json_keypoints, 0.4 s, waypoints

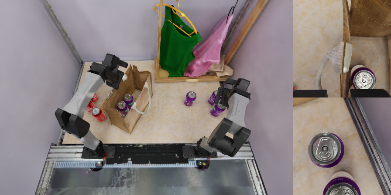R 252 -457 124, 45 -18 -87, -35 -94 0, 74. L 328 182 222, 43 -14 -89, -43 -90 -7, 3. Camera -159 -17 942, 50 3 -86, 0 -100 -3
{"right": {"points": [197.7, -435.5, 228.5, 268.8, -412.7, 123.5, 235.6, -500.6, 123.9]}, "left": {"points": [277.1, 198.2, 329.1, 323.5, 171.7, 221.0, 333.3, 192.1, 222.6]}}

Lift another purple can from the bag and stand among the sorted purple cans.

{"right": {"points": [188.3, -387.3, 320.9, 247.5, -340.1, 216.6, 236.9, -433.2, 210.7]}, "left": {"points": [284.9, 224.1, 326.6, 328.0, 180.9, 222.8, 336.7, 198.8, 220.9]}}
